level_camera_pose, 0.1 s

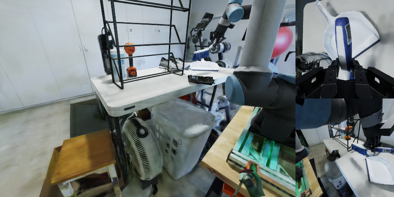R 544 37 1088, -10 89 44, 54 42 -73, 23. Camera 260, -1 43 90, 100 2 0
R636509522490589544554542427023

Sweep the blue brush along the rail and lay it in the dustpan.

R642515538487589543557542429000
